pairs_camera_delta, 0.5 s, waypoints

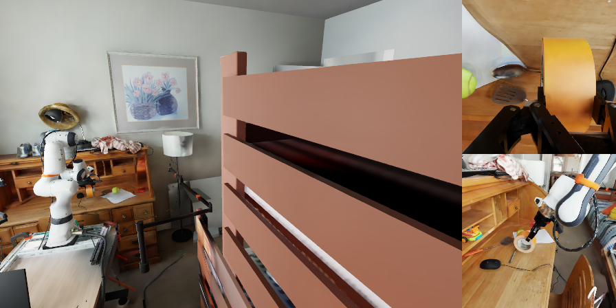R -1273 302 2113, -14 72 68, -93 14 -35, 48. Camera 1016, 0 -96 -28

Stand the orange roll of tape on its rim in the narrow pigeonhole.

position x=+34 y=-137 z=+78 rotation rx=+21.9 ry=-3.6 rz=+10.4 grip=-40
